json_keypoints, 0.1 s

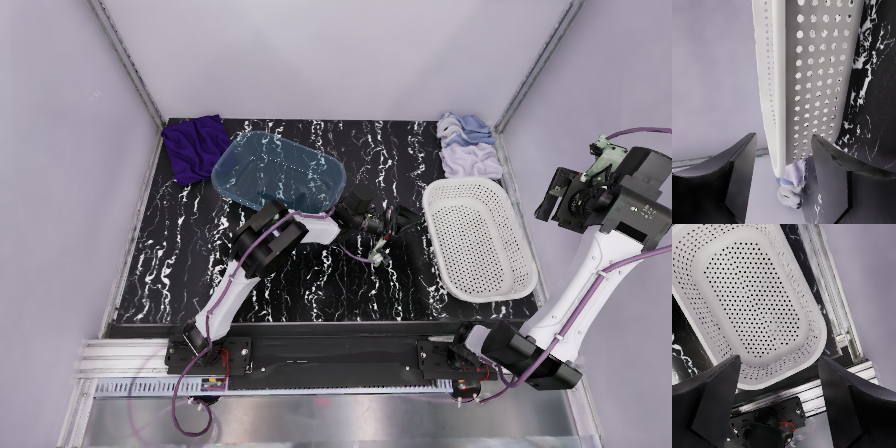R 222 -430 337, 62 -21 -76, -33 -94 -1, 65. L 326 -204 96, -18 -96 -20, -4 21 -98, 48. Camera -147 31 958, 47 -3 -88, 1 -100 4
{"right": {"points": [147.9, -404.3, 428.1, 235.9, -389.5, 337.3, 207.6, -469.8, 336.7]}, "left": {"points": [347.2, -88.2, 119.1, 324.3, -197.0, 62.6, 327.0, -210.8, 128.7]}}

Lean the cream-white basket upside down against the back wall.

{"right": {"points": [148.5, -405.6, 428.4, 236.7, -390.9, 337.7, 208.2, -471.8, 337.3]}, "left": {"points": [345.6, -90.8, 117.9, 319.2, -199.8, 63.2, 321.5, -212.6, 130.1]}}
